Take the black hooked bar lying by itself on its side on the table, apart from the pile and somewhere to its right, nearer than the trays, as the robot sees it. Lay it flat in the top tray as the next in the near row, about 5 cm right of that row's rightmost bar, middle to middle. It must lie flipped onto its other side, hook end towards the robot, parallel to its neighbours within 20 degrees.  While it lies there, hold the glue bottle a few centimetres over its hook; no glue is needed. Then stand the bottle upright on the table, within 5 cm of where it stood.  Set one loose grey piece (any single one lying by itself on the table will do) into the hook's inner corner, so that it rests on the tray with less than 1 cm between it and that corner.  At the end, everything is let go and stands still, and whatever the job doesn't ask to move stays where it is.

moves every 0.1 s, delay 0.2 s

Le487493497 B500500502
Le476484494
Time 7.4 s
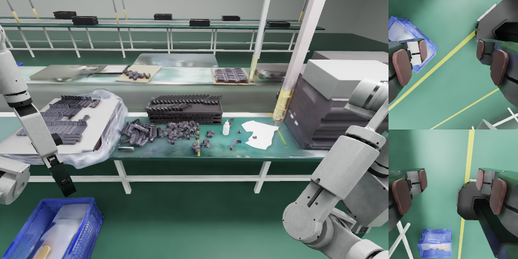C538 R611658322499600497500497400101e568611303 L393630345501600490572493431102e364587319 E500537

Le472480492
L498499501e473478492
L498499501e474476491
L498499501e476475491
Le473470488
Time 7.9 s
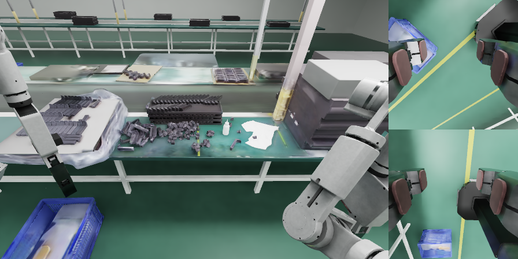C538 R611658322499600497500497400101e568611303 L393630346501600490572492431102e353579316 E500537

Le471466486
L499501498e472463485
L499501498e474461484
L499501498e476459483
L499502498e478458482
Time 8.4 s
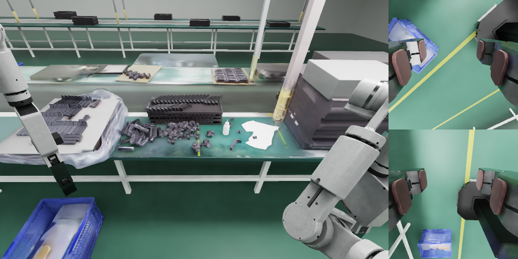C538 R611658322499600497500497400101e568610303 L393630346500600491572494431102e344568312 E500537

L499502498e480457482
L499501499e483457484
L499500498e485458486
L499502498e486459487
R500502500 L499504498e490468489
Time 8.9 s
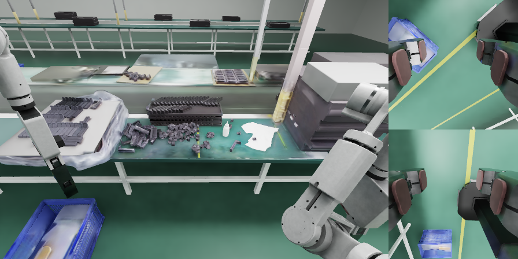C538 R609659324499600498500498400101e565610303 L391631347500600491573493431102e336555308 E500537

R500505499 L499506499
R500507500 L500509500
R500508501 L501509500
R500507500 L501507499
R500504500 L500505500
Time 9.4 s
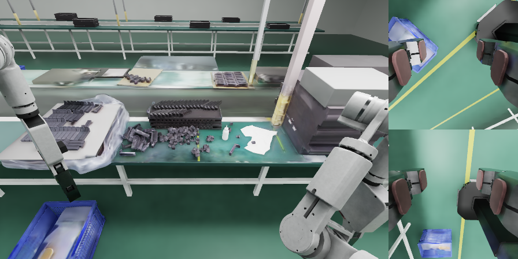C538 R609669324499600498501498400101e564618300 L390642346501600491573493432102e332556304 E500537

R500502500 L500503500
hold
hold
hold
hold
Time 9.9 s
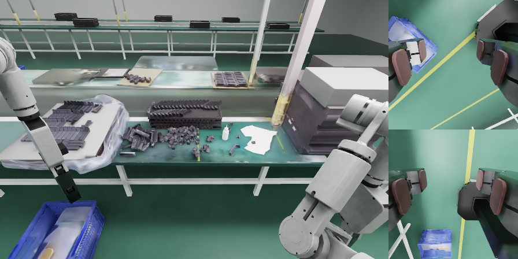C538 R609670324499600498501498400101e563619299 L390643346501600490573493432102e332556304 E500537

R503500502501500499500e500500499
R511500508502501496500e500502498
R522499516504503492500e501505496
R533497524507504488500e502509493
R541493531509504485500e503512491
R546487539512505483500e503514489
R548479547515505481500e504516486
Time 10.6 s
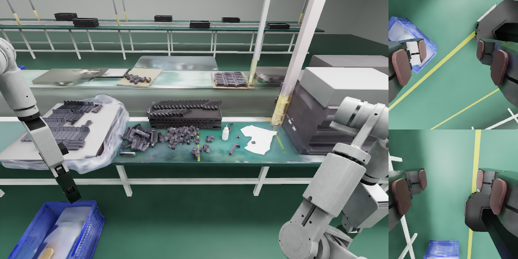C538 R620670333513599506496506400101e563622296 L390643346501600490573493432102e332556304 E500537

R546469554517503480500e505518484
R539458561520502479500e505519482
R528448568523500480500e506521479
R511439571525497482500e507521478
R492432573527494484500e507521476
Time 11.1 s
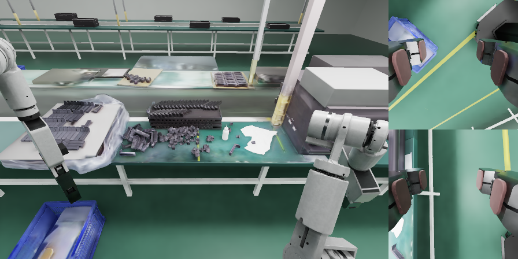C538 R643653363548581534497540409101e565631288 L390643346501600490573493432102e332556304 E500537

R470428572529491486500e508521473
R446426568529487489500e509521472
R423429560528483493500e509519473
R403434549527480496500e509518472
R385442536525478499500e510516471
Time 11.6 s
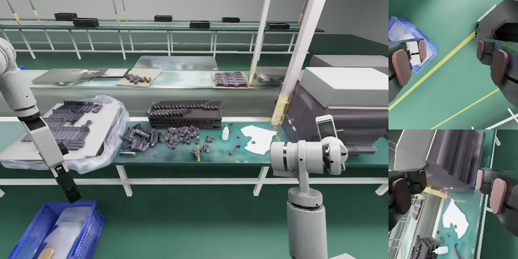C538 R628614401554538576523580444101e569642275 L390643346501600490573493432102e332556304 E500537

R372451520522475502500e510515472
R365460504519473504500e510513472
R363469488516473506500e510512472
R366477474513473507500e510510474
R375484462510473508500e510509475
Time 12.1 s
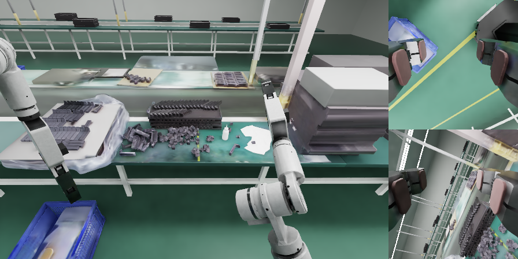C538 R563586413513499599532595497101e575650260 L390643346501600490573493432102e332556304 E500537

R387490455507475508500e509507477
R402493451505477508500e507505480
R418495453503480507500e507504483
R437498459501484506500e505503487
R456499468501489504500e504502490
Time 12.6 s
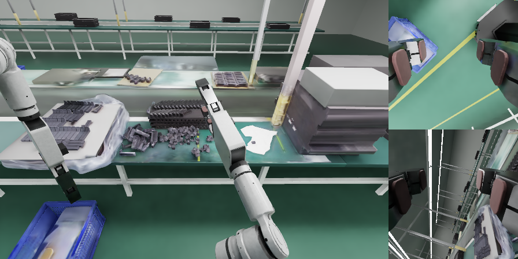C538 R503578392469482593512597523101e579654249 L390643346501600490573493432102e332556304 E500537

R476500481501494502500e503501494
R491500493e501500498
hold
hold
hold
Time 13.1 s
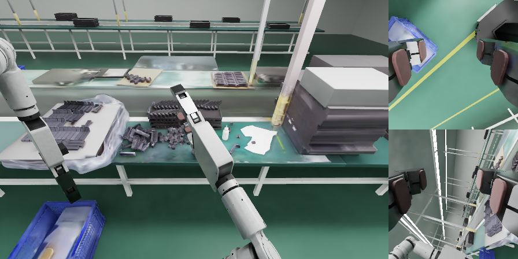C538 R486577381457479588503597525101e580655245 L390643346501600490573493432102e332556304 E500537

hold
B505500498
B510501496
B515502495
B518502494
B519503493
B520503492
B520503492
B520503492
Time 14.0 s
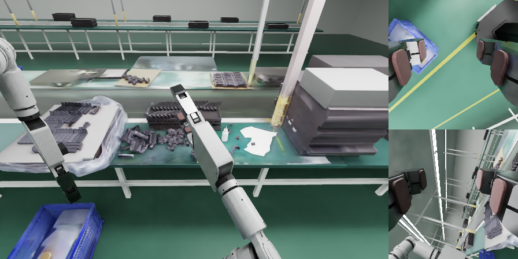C538 R488573379457479588503597525101e582651243 L392639344501600490573493432102e333552302 E500537

B520503492
B520503492
B519503492
B519503492
B519503491
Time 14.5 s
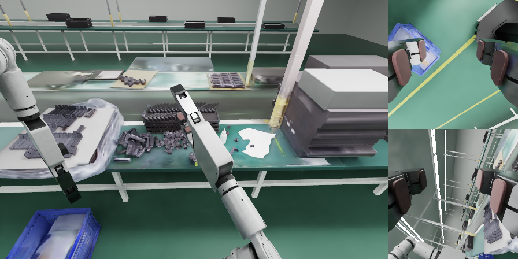C538 R489573380457479588503597525101e582651243 L393639345501600490573493432102e334552303 E500537

B520504491
B520504491
B520504492
B520503492
B520503492
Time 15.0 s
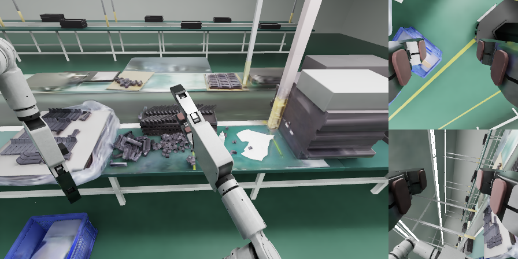C538 R488574380458479588503597525101e581652243 L392640346501600490572493431102e333552305 E500537

B520503492
B520503492
B520503492
B520503492
B519503491
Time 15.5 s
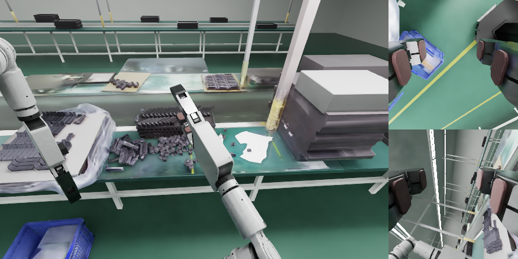C538 R488575380458479588503597525101e580653242 L391641346501600490572493431102e332553305 E500537

B519504491
B519504492
B520504492
B520503492
B520503492
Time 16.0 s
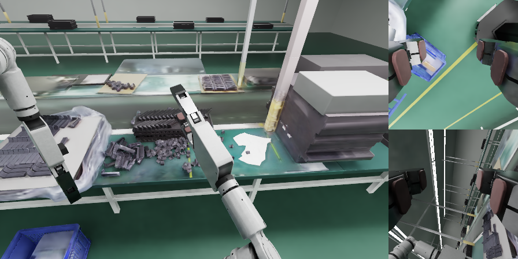C538 R489573380458479588503597525101e582651243 L393640346501600490573493432102e334552305 E500537

B520503492
B520503491
B520503491
B520503492
B520503492
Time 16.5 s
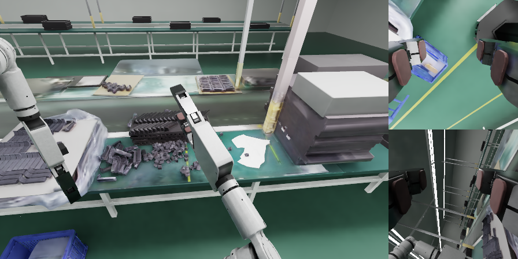C537 R488572381458479588503597525101e581650244 L392638347501600490572493431102e333551305 E500537

B519504492
B519504492
B519504492
B520503491
B520503491
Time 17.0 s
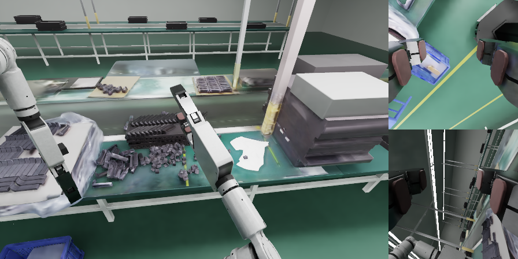C538 R488574376457479588503597525101e582652240 L392641341501600490573493432102e333553299 E500537

B520503491
B520503492
B520503492
B520503492
B520503492
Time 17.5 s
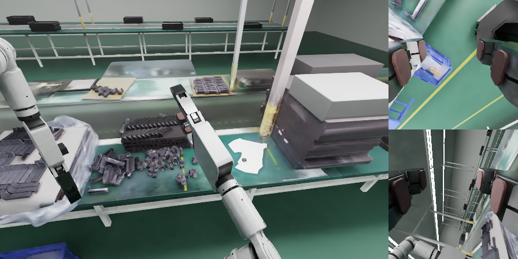C538 R489579380458479588503597525101e581657242 L392645347501600490572493431102e333558306 E500537

B519503492
B519503492
B519503492
B520503491
B520503491
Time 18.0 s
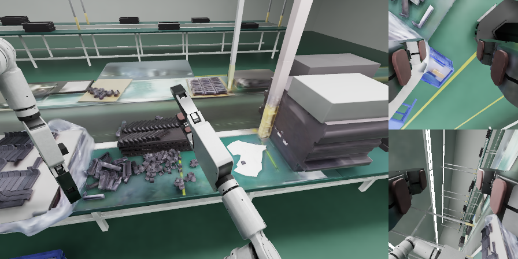C538 R488575380457479588503597525101e583653245 L393641345501600490573493432102e334553303 E500537

B520503492
B520503492
B520503492
B520502492
B520502492
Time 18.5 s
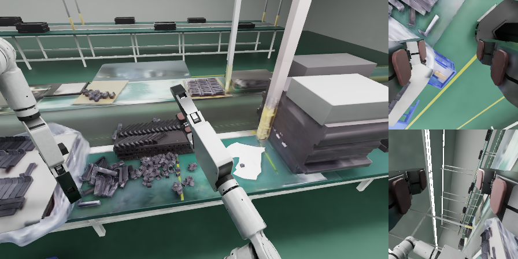C539 R488577378458479588503597525101e580654241 L391643344501600490572493431102e332555302 E500537

B520502491
B520502491
B520502491
B520502492
B520502492
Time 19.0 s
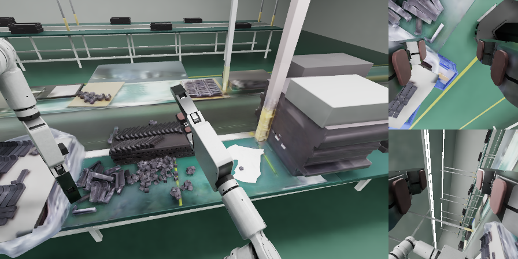C538 R489574382458479588503597525101e581652245 L392640348501600490572493431102e333553307 E500537

B520502492
B520502492
B519502492
B519502492
B519502492
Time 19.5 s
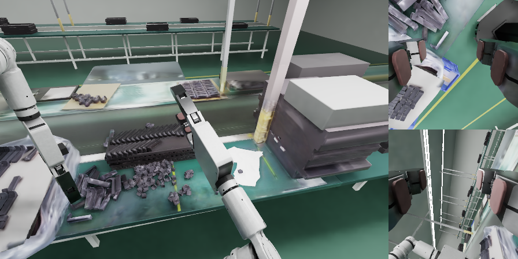C537 R489573381458479588503597525101e581651244 L393640348501600490572493431102e334552307 E500537

B520502492
B520502491
B520501491
B520501492
B520501492
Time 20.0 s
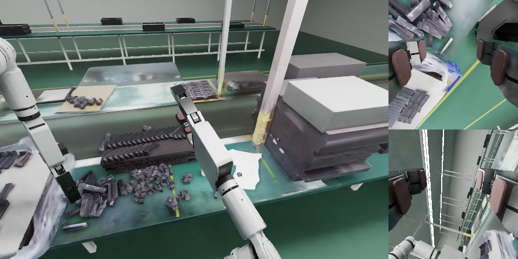C538 R489570381458479588503597525101e581648244 L392636348501600490572493431102e333549307 E500537

B520502492
B520502492
B520502492
B520502491
B520502491
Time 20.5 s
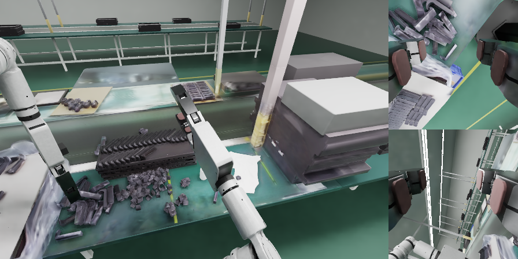C537 R485574378458479588503597525101e578652241 L389640344501600490573493432102e330553303 E500537

B520502491
B520502492
B520502492
B520502492
B520502492
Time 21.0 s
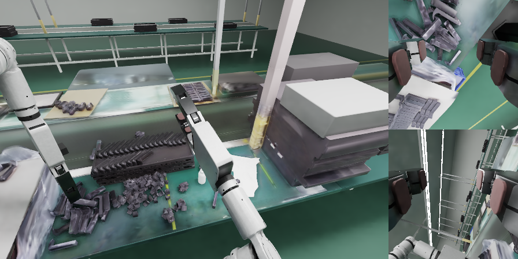C538 R489577382459479589503597525101e581655244 L393643349501600490572493431102e333556308 E500537

B520502492
B520502492
B520502492
B520502491
B520502492
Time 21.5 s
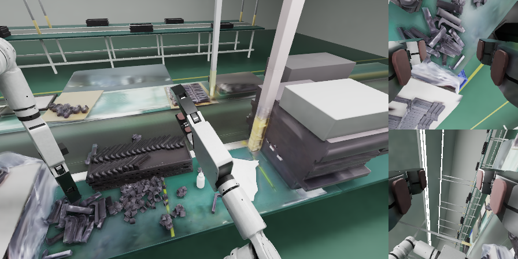C538 R489574381457479588503597525101e582652245 L393640347501600490573493432102e334552305 E500537

B520502492
B520502491
B520502492
B520502492
B520502491
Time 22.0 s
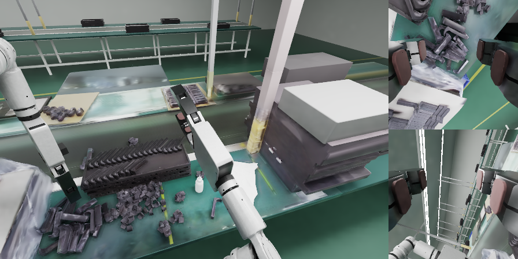C538 R493575385457479588503597525101e587653249 L397641350501600490573493432102e338554309 E500537

B520502491
B520502491
B520502492
B520502492
B520502492
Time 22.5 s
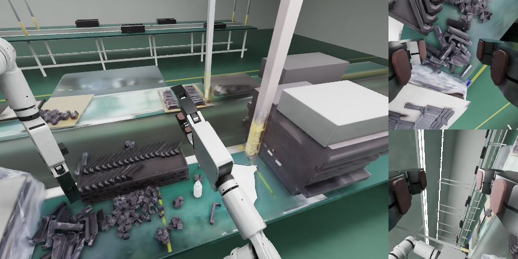C537 R493572379458479588503597525101e586650242 L397639345501600490572493431102e338551304 E500537

B520502492
B520502492
B515501494
B510500495
B505500497
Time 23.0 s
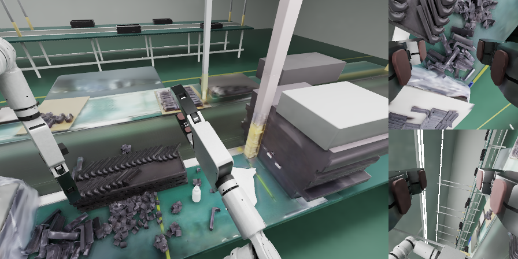C537 R487571380458479588503597525101e580649243 L391638346501600490572493431102e332550304 E500537

hold
hold
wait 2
R500498500e500499501
R500491499502500500500e500499502
R499481497506500499500e500499503
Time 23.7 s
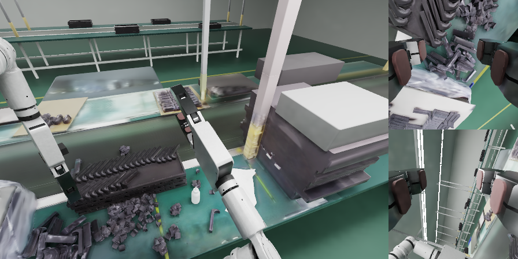C538 R490575382459479589503597525101e582653245 L394641349501600490572493431102e335554308 E500537

R499471494509500498500e499499504
R498464492511500497500e498498506
R496457488513500497500e498498507
R494451484515499496500e498498509
R491448478517499495500e498497510
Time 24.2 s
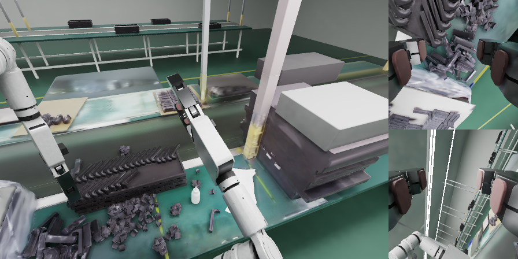C538 R489562379457468585507592538101e582653246 L394641349501600490572493431102e335554308 E500537

R488446473519499494500e497497510
R483447467521499492500e497497511
R479450462523500490500e497496513
R474456456524499489500e497496514
R469464453524499487500e497496515
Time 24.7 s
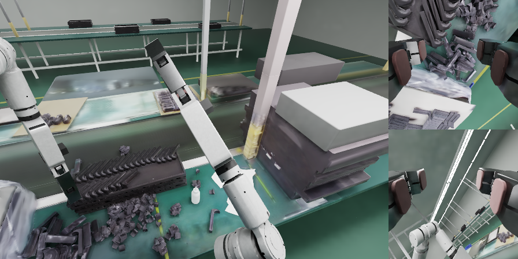C538 R482535364450447568517572568101e581651251 L394641349501600490572493431102e335554308 E500537

R464474452524500486500e498495517
R458485449524499484500e497494516
R455498451524499482500e497494516
R453512456524500480500e496493517
R451527462523500478500e496493517
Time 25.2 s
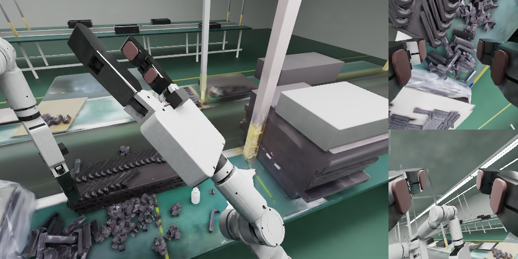C538 R461521338432439540529528592101e579649259 L394641349501600490572493431102e335554308 E500537

R451541470521500476500e496492517
R455554480520501475500e496492517
R461565490519501474500e496492516
R467576501517502473500e496491517
R476583512514503472500e497491517
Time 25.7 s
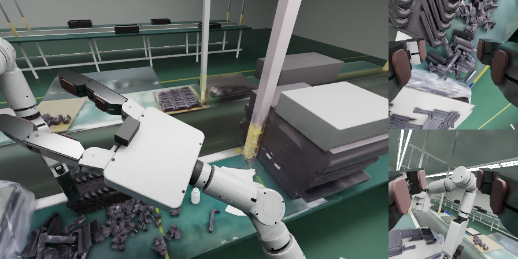C538 R435543321409464519529476593101e578646268 L394641349501600490572493431102e335554308 E500537

R487588521512503471500e496490517
R500590530510504472500e496490516
R512590536508504472500e497491515
R524590539506505471500e496489516
R537584541504506472500e496489515
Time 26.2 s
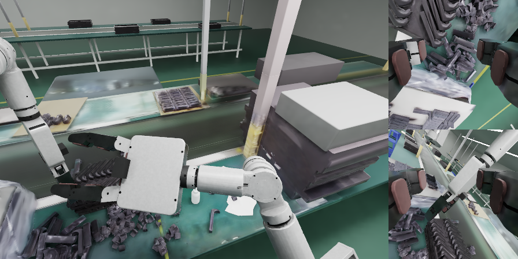C538 R428591331403512521510445583101e576641276 L394641349501600490572493431102e335554308 E500537

R547579540502506473500e497489514
R556572538500507474500e497489514
R562564534498508475500e496489514
R567557528496508476500e496489513
R569549522495508478500e497489512
